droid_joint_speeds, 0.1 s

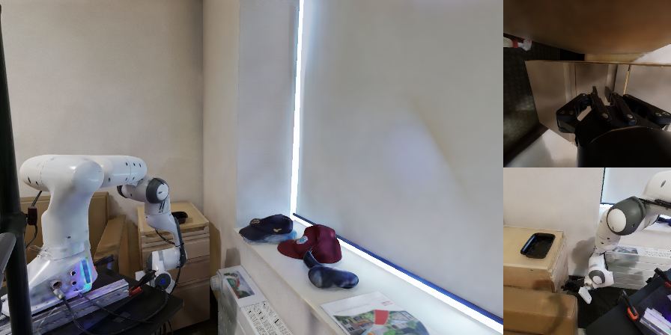R joints 7 94 4 -82 132 122 -91, 530 243 -263, 52 73 -45, 27 36 89, 23. Camera -380 -806 543, 88 45 -13, 45 -89 2

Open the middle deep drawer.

[0.00, -0.01, 0.00, -0.02, 0.00, -0.01, -0.01, 0.73]
